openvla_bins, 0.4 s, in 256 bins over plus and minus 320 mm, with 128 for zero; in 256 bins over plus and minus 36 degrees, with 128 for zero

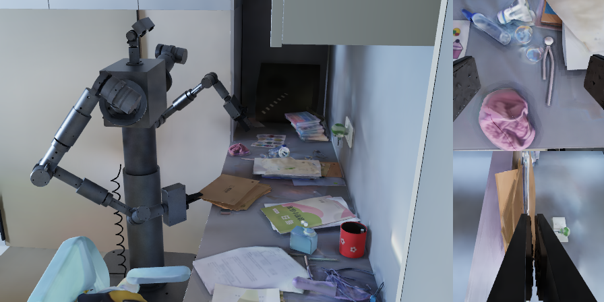R -112 181 1932, 76 -23 61, 0 -94 -35, 1. L 104 -124 2372, 59 78 20, -13 34 -93, 78. Camera 860, 0 -94 -34

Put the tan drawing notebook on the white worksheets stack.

128 119 125 128 128 128 0 128 128 128 128 128 128 255
